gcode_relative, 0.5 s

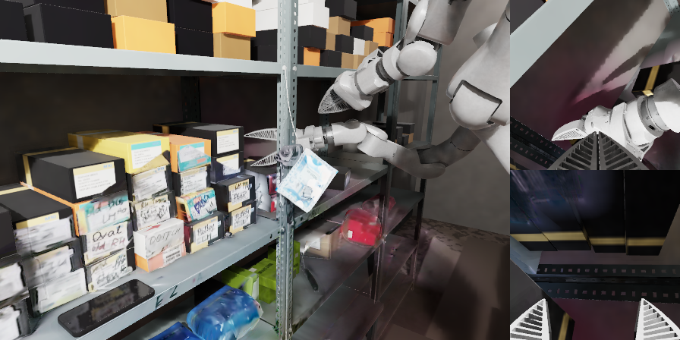R 637 80 186, 83 51 -20, 18 10 98, 89. L 397 47 329, 84 -35 -41, -54 -58 -61, 0. Camera -103 945 397, 62 -74 -24, -77 -64 0

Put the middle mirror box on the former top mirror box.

T1 G91 G1 X-8.0 Y-5.3 Z-11.7 A0.0 B0.0 C0.0 S91.3
T2 G91 G1 X0.0 Y0.0 Z0.0 A0.0 B0.0 C0.0 S0.4
